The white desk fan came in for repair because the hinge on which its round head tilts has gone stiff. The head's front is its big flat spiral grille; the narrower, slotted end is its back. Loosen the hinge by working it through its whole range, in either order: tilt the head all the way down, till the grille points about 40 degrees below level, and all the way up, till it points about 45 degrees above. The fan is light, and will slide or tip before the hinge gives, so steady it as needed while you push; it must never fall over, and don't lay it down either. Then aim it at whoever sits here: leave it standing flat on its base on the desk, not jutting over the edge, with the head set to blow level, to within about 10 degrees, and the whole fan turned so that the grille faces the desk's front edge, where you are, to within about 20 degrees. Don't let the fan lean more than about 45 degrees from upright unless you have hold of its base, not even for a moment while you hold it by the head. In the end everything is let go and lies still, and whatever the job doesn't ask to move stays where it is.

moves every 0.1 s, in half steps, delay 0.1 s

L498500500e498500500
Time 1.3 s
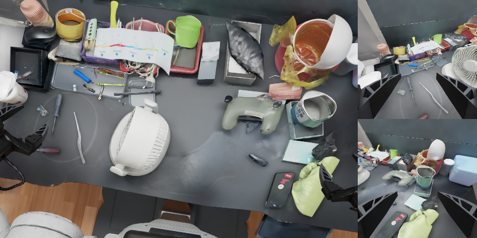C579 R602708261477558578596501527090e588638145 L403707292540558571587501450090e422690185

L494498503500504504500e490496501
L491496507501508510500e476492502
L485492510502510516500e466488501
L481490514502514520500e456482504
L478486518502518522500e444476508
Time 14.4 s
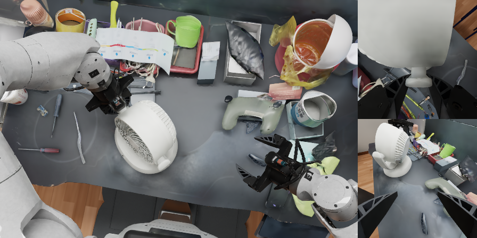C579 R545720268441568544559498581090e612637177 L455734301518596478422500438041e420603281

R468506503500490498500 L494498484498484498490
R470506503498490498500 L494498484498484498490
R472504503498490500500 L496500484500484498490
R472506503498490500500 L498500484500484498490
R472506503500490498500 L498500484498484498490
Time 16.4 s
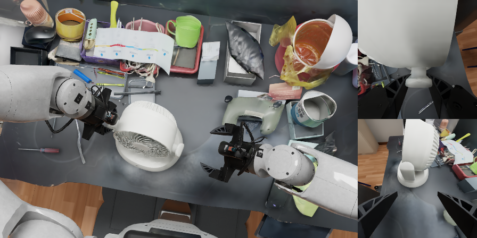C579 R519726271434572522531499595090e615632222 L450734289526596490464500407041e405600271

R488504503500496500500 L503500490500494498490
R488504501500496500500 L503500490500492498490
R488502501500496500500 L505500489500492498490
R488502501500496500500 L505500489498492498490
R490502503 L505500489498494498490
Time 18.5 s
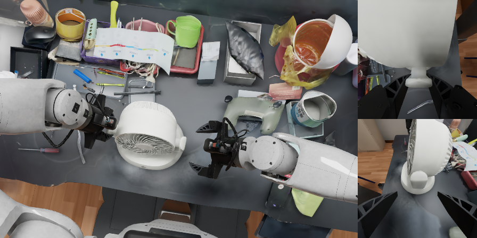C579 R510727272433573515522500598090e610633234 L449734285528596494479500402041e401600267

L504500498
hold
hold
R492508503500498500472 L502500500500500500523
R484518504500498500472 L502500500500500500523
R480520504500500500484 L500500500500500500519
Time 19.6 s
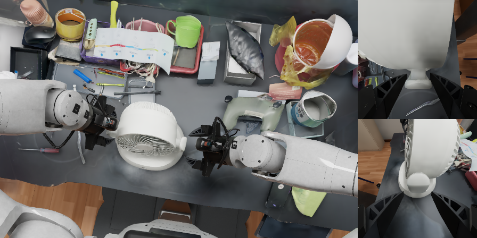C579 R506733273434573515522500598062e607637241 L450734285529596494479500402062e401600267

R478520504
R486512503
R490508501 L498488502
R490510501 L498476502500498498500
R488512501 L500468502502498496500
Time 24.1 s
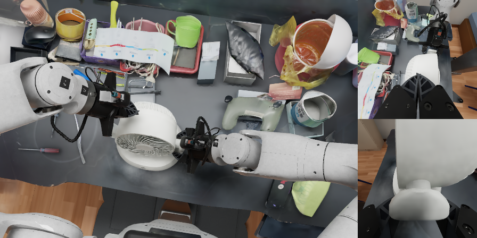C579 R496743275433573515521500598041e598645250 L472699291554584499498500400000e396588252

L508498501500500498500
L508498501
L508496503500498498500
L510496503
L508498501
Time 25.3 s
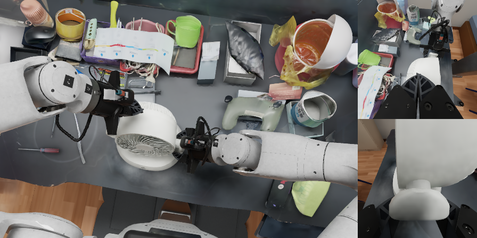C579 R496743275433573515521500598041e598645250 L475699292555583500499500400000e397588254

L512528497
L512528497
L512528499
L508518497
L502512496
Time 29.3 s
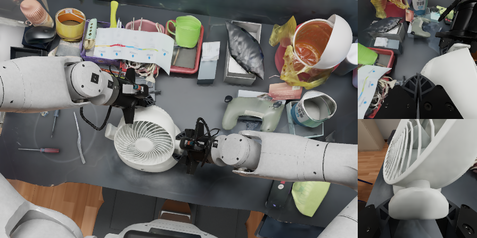C579 R496743274433573514521501598041e598645250 L481722303556583502500502400000e406603273

R502500504 L500472498
R502500504 L501470506
L503468510500500496500
L501476506
L498476498501498494500
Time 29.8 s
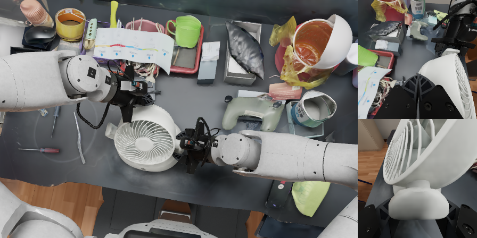C579 R496743275433573514521500598041e598645250 L481716302557582499499499400000e405599270

L497474490501498490500
L499472486501498486500
L497472486501498486500
L497472486501498486500
L497480492501498490500
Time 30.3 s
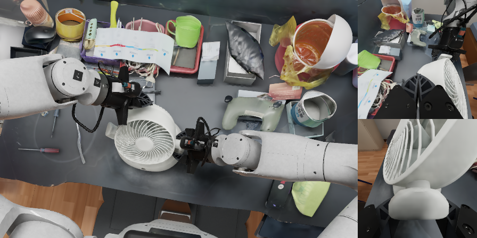C579 R496743275433573514521500598041e598645250 L480709299565576501501500400000e398599264

L497484488501498490500
L496480480501498486500
L496478478500496484500
L496476480502496484500
L496478480502496484500
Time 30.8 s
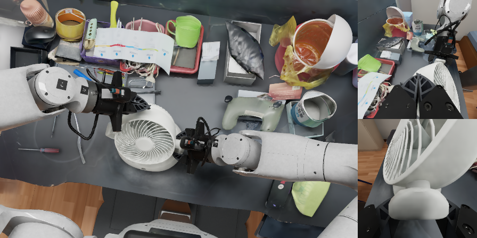C579 R496743275433573514521500598041e598645250 L479705296572569502503500400000e391601258

L498486478502494484500
L497492474502490484500
L497494470500490484500
L499494472500490484500
L500502476503488488500
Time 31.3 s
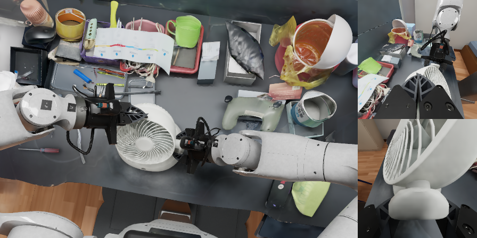C579 R496743275433573514521500598041e598645250 L478703289581558509510501401000e384605249

L500510476503488490500
L501512474501488490500
L501514474501488492500
L501514472501488492500
L500508482499492494500
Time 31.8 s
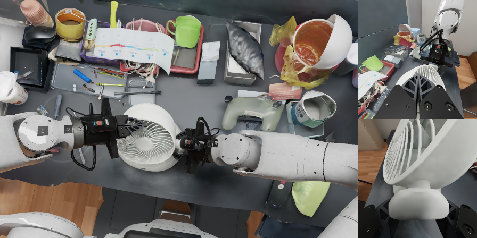C579 R496743275433573514521500598041e598645250 L478706284584551520522502402000e381609245

L500510482499492494500
L502512482501490494500
L503518472499488492500
L501516472499486492500
L501518472499486492500
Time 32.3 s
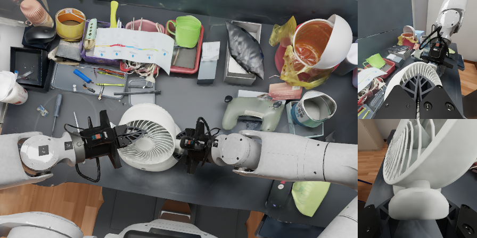C579 R496743275433573514521500598041e598645250 L477710280584547529531502405000e378614243

L502512478499492494500
L502514478500490496500
L502516478500488496500
L503518472497486494500
L503518474500484496500
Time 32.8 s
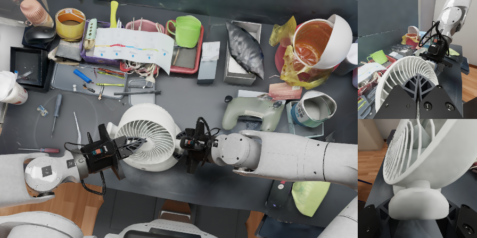C579 R496743275433573514521500598041e598645250 L477714275582543538541501409000e376620240

L503518474500486496500
L504510481498492496500
L502512484498490498500
L500516482500486500500
L504516476498486498500
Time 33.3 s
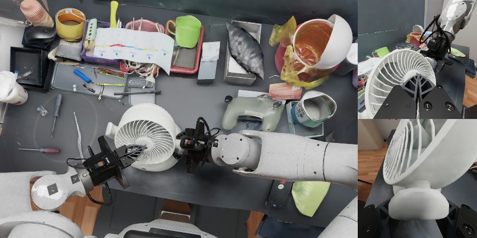C579 R496743275433573514521500598041e598645250 L476718270577542548552501415000e374629234

L504514479498488498500
L504512481498488498500
L504510483498490498500
L503508486498492498500
L503508490500492500500
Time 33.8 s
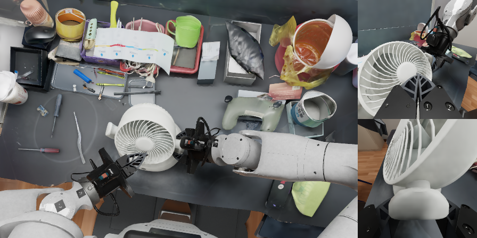C579 R496743275433573514521500598041e598645250 L477721266572543554560500420000e373636228

L503508490500492500500
L503508490500492498500
L501508490498494500500
L499508490498494500500
L501504492
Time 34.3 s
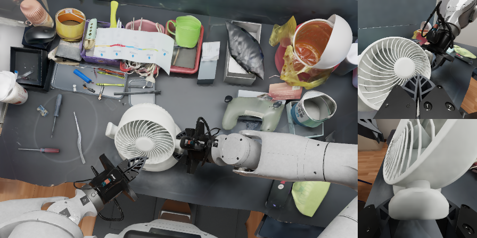C579 R496743275433573514521500598041e598645250 L477723264569543558565500424000e373640223

L503504492500496500500
L501506494500494500500
L501506492
L501506492500496500500
L501506494500494500500
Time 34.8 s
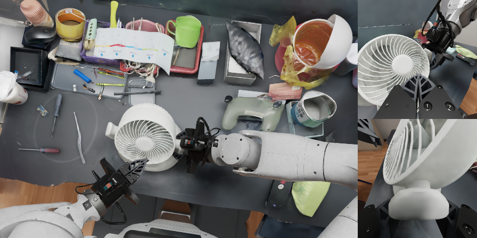C579 R496743275433573514521500598041e598645250 L477725263566543561568500426000e373643220

L501506492
L499506492500496500500
L499506494500494500500
L501506494
L501506494498496500500
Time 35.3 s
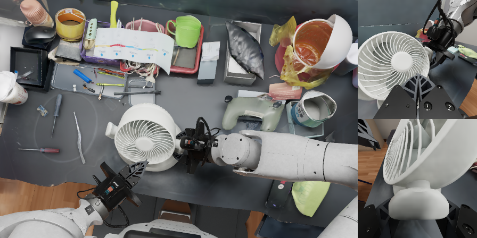C579 R496743275433573514521500598041e598645250 L477726261564543564571500429000e374645217

L502502496
hold
L504498500
hold
hold
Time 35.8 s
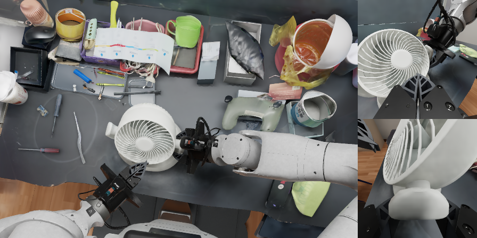C579 R496743275433573514521500598041e598645250 L477727261562544564572500430000e374646216

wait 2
L500502502
L501508506
L501510510
L499512512
L499510512
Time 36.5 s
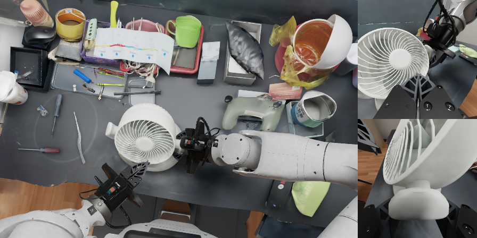C579 R496743275433573514521500598041e598645250 L477728261563544564571500430000e375648215

L499512512
L499512510
L497512510
L499514514
L500514516
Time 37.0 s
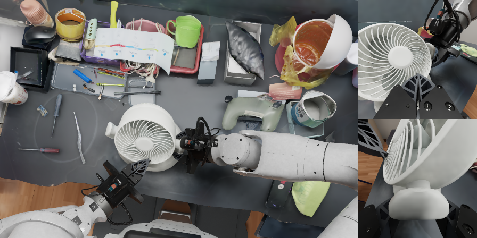C579 R496743275433573515521500598041e598645250 L478730263563544564571499430000e375650213

L498516520
R497500494 L494520521
R497500492 L492524521
R495500490 L490526521
R495500490 L490524525
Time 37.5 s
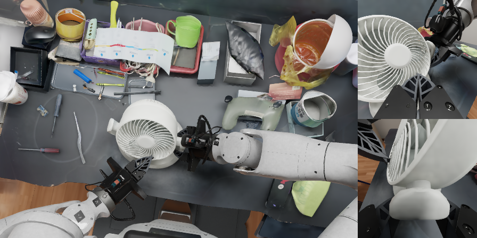C579 R497743277434573516523499597041e598645250 L480733265564543563571498429000e377653211

R495500490 L490524525502496504500
R495500488 L491522527502496504500
R495500486 L491522527
R495500486 L491522527
R495500486 L491522527
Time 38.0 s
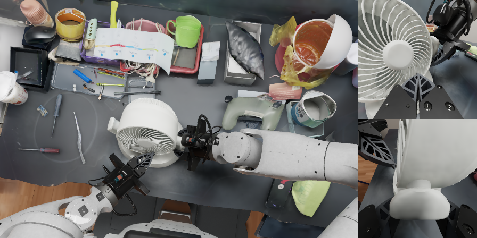C579 R497743277434573517523499597041e598645250 L480737268564543563571499429000e378657210

R494500484 L491520529
R494500484 L491518529
R492500485 L491514531
R492500483 L491514533
R492500483 L492512537
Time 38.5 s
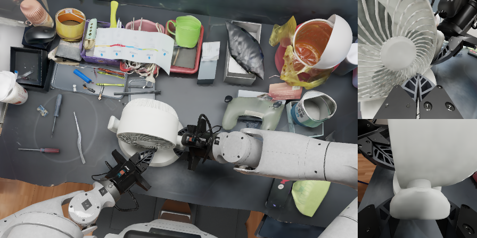C579 R497743278434573517523498597041e598644250 L481741271564544563571498429000e380661209

R492500481 L492510537
R492500481 L488498521504496502500
R492500481 L486488505504496502500
R492500481 L485484493
R492500481 L490484483
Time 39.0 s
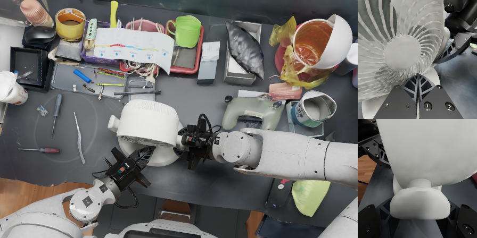C579 R497743277434573517523498597041e598645250 L480741273563544564572500430000e380661209

R494500484 L494486479
R495500492 L496486476
L495488472
L496494480
L494488484498506502500
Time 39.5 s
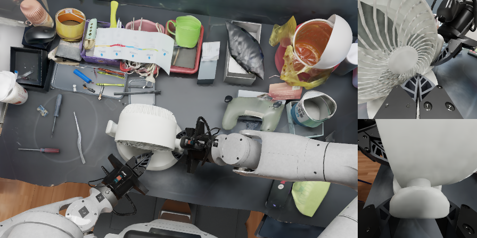C579 R496743275433573515521500598041e598645250 L479738267562544565572500431000e378656210

L495480486498510502500
L492476485498512502500
L494478484498512502500
L495476490498516504500
L494474499499520506500
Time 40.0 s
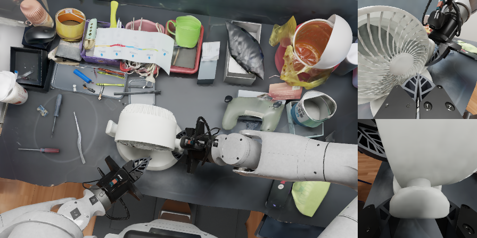C579 R496743275433573515521500598041e598645250 L478733264567545558565501424000e375649215

L494470505501522506500
L494476505500518504500
L494476505498516504500
L494474505498518504500
L497470506501522506500
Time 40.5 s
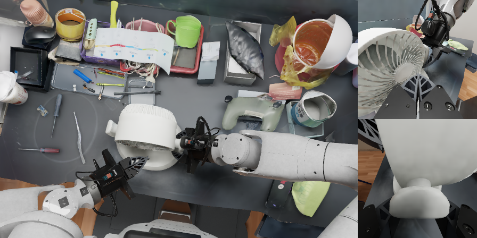C579 R496743275433573515521500598041e598645250 L477726264574549546552501415000e373636228

L497476506501518506500
L497474506500518504500
L496474504500520504500
L495472507501522506500
L495476507500518504500
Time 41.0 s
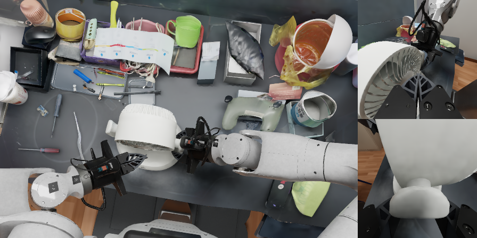C579 R496743275433573515522500598041e598645250 L476720264579552532537502407000e376622240

L495476509501518506500
L495474507501520506500
L497468508500520504500
L495476507500516504500
L497476508501518506500
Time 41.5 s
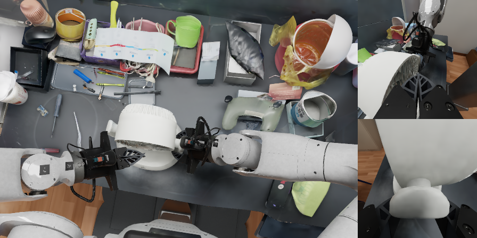C579 R496743275433573515522500598041e598645250 L475713265582555517520502402000e383607247

L497472506501520506500
L495468511502520504500
L495476509500516504500
L493478511501518506500
L495474511501520506500
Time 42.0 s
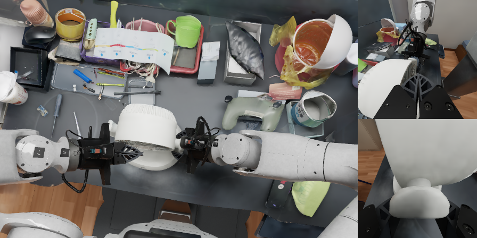C579 R496743275433573515522500598041e598645250 L475707265581558504504500400000e388597250

L493472515503522508500
L495478511503516506500
L498482516503518508500
L498480520503526512500
L498486520503518510500
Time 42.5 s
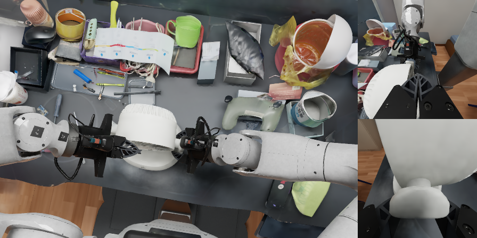C579 R496743275433573515522500598041e598645250 L474701267577562489486500401000e394589251

L500496520503514510500
L502502518503516512500
L502502522505516512500
L502502516503512510500e530486519
L501502514503512510500e530488519
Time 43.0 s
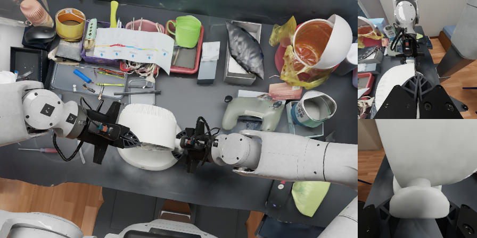C579 R496743275433573515522500598041e598645250 L475700271569570480472501404000e400586255

L501502514503512510500
L504502516503510508500
L503502514503508508500
L501504512503508508500
L501502510501508506500
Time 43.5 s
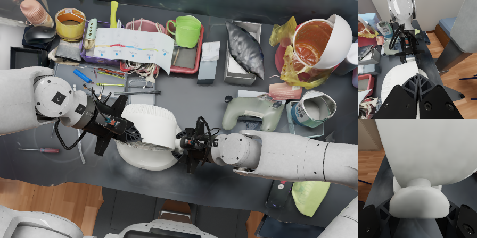C579 R496743275433573515522500598041e598645250 L475701274561575476462501407000e406584259

L501502508500506504500
L503504506
L500508504
L500508504
L500508504
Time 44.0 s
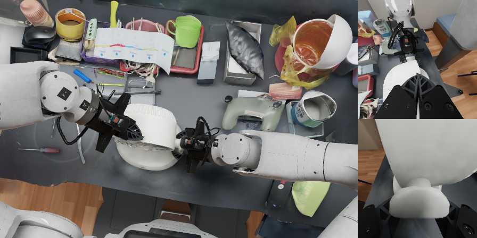C579 R496743275433573515522500598041e598645250 L475702275559576474460500408000e408584260

L500506504
L500506502
L500508502
L500506502
L500506502
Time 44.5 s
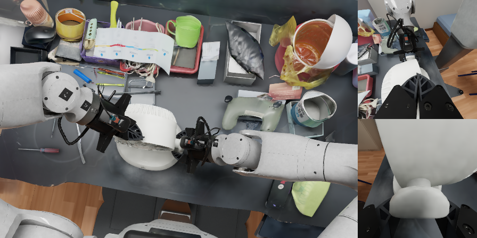C579 R496743275433573515522500598041e598645250 L475703275559576474460500408000e408585262

L500508504
L500506504
L500502502
hold
hold
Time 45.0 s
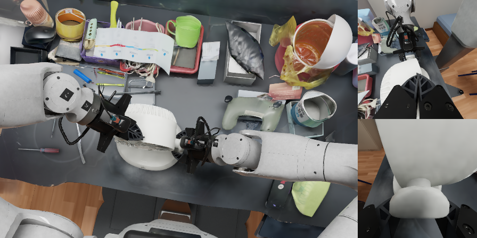C579 R496743275433573515522500598041e598645250 L475705275559576474460500408000e408586263

hold
L498506504500502500500
L494510503500506500500
L492510497
L491510493
L491510487
L488512483
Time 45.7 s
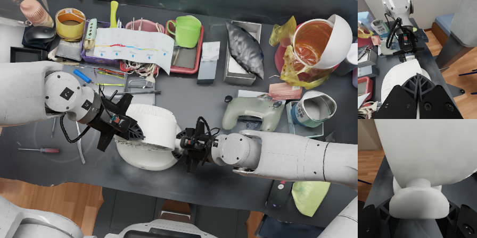C579 R496743275433573515522500598041e598645250 L476705275560575473457502410000e408586263

L486514479
L483514474
L483516470497500506500
L483518470497500506500
L483518472496500504500
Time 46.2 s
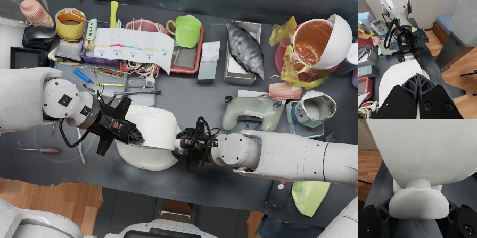C579 R496743275433573515522500598041e598645250 L475705273560576475458503409000e407586262

L483518474496500504500
L483520474497500506500
L485520475497500506500
L486520477
L486522481
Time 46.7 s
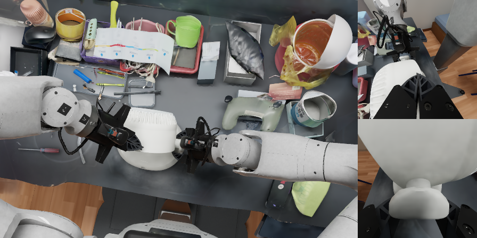C579 R496743275433573515522500598041e598645250 L474707269560576473457502410000e407586262

L486522483
L486520485
L487520487
L487520489
L487522489
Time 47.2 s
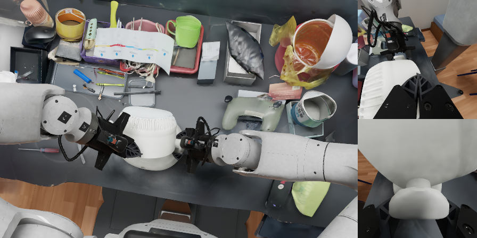C579 R496743275433573515522500598041e598645250 L474710264560575472457501410000e406588263

L487522491
L487518495
L490516499
L490516501
L490516501
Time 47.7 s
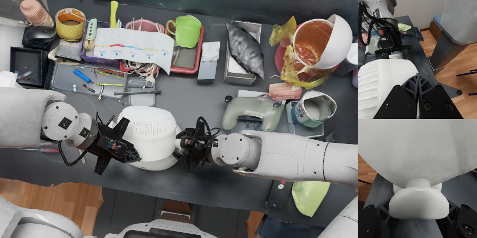C579 R496743275433573515522500598041e598645250 L473712262559575472457500410000e405589264

L490514503
L490514503
L490514503
L490516505
L491516507
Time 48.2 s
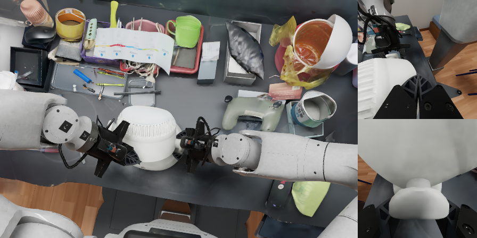C579 R496743275433573515522500598041e598645250 L472714260559575471456500410000e405590264

L491516507
L493500511
L495482515502496502500
L499472514502494500500
L501470508
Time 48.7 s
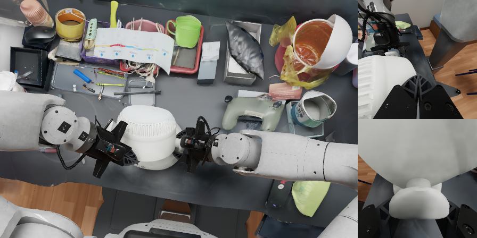C579 R496743275433573515522500598041e598645250 L471713261559577473459500409000e405589263

L500468502500496498500
L500472504
L503478514502488498500
L506480521500478496500
L506482521500476496500
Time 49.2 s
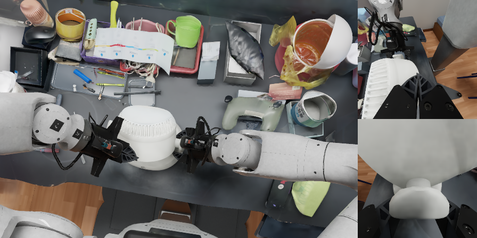C579 R496743275433573515522500598041e598645250 L472707263562575478467500405000e404585257

L506484523500476496500
L506482523499476494500
L504484522499478494500
L506482521499476494500
L506480523499474494500
